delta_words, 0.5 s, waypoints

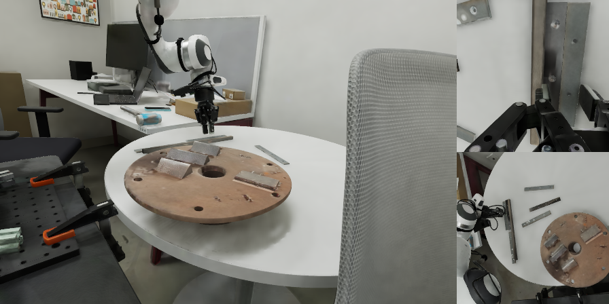R -55 264 950, 18 96 -22, -61 28 74, 33. Camera 298, 3 34 94, 100 -9 0

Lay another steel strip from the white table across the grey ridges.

R right 45 up 55 near 57 tipaway 6 cw 27 open 7
